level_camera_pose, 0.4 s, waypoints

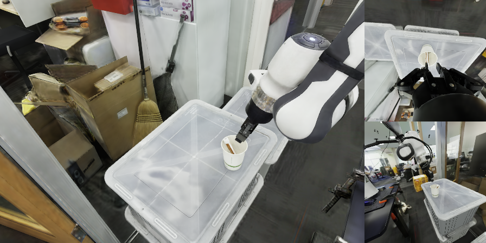R 148 527 472, -23 95 18, -59 1 -81, 34. Camera 711, -5 69 72, 100 7 0
R537632368477595518441501419034

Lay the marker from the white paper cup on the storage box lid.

R531653376475595520440501420034
